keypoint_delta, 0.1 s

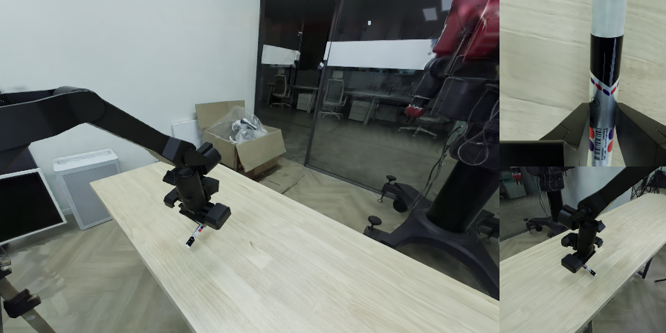R -119 404 429, 11 97 20, 87 0 -49, 12. Camera 462, 2 45 89, 100 -5 0

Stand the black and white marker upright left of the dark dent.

R493497490525486533515486538
